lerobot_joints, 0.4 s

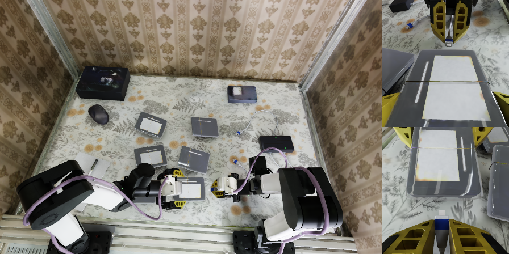R joints 1 90 17 -4 -62 -89, 180 -151 28, 8 88 -47, 98 3 21, 12. L joints -54 100 23 46 26 26, 174 -30 48, 13 -87 -47, -99 -6 -16, 83. Camera -83 -50 884, 53 -1 -85, 0 -100 1
{"right_j1.pos": 0.6, "right_j2.pos": 90.2, "right_j3.pos": 17.3, "right_j4.pos": -4.1, "right_j5.pos": -61.5, "right_j6.pos": -89.4, "right_grip.pos": 13, "left_j1.pos": -54.0, "left_j2.pos": 99.7, "left_j3.pos": 22.5, "left_j4.pos": 46.1, "left_j5.pos": 26.4, "left_j6.pos": 26.3, "left_grip.pos": 90}

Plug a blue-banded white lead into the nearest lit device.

{"right_j1.pos": 3.5, "right_j2.pos": 89.6, "right_j3.pos": 15.8, "right_j4.pos": 0.0, "right_j5.pos": -58.9, "right_j6.pos": -83.7, "right_grip.pos": 0, "left_j1.pos": -54.0, "left_j2.pos": 99.7, "left_j3.pos": 22.5, "left_j4.pos": 46.1, "left_j5.pos": 26.4, "left_j6.pos": 26.3, "left_grip.pos": 46}
